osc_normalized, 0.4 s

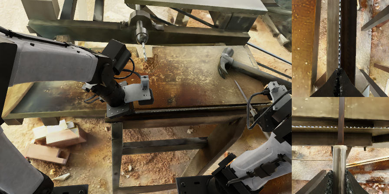R 191 -402 37, 49 6 -87, 5 -100 -4, 15. L 234 -2 40, 0 -41 -91, -100 -5 2, 2. Camera -86 5 585, 57 -9 -82, -8 -100 5

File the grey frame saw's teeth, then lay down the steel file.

[-0.344, -0.034, 0.034, -0.008, -0.061, -0.019, 1.00, 0.000, 0.000, 0.000, 0.000, 0.000, 0.000, 1.00]
